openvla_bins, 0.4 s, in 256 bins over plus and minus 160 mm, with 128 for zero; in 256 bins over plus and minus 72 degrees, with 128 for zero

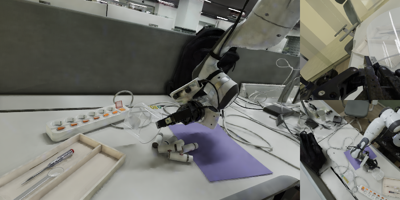R 33 71 527, -75 18 -64, -56 36 75, 6. Camera 366, 18 -92 -36

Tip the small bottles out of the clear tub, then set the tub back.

127 128 128 128 128 128 1
